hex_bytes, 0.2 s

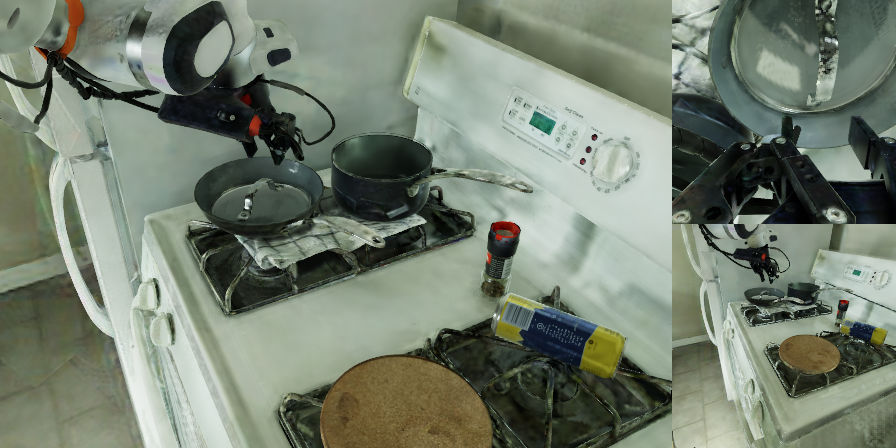R -109 447 814, 16 93 32, -89 -1 46, 46. Camera 594, 0 58 81, 100 0 0

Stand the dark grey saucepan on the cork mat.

67A7367F48407D688E7B3
